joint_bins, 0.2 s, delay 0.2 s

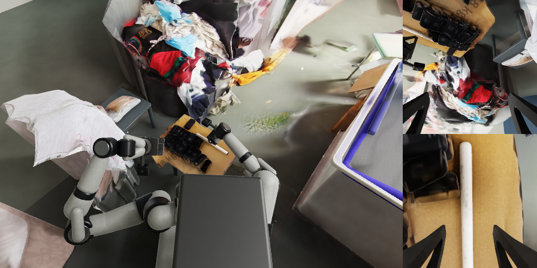R joints -24 14 -36 -99 -24 75 -56, 512 -18 72, 20 28 -94, 83 -56 0, 54. L joints 52 83 117 -136 26 -66 -91, 272 246 371, 56 -2 -83, 0 100 -3, 90. Camera -198 22 1186, 55 2 -83, 6 -100 2

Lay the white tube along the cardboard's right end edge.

132 126 129 133 127 122 131 128 128 128 128 128 128 128 128 253
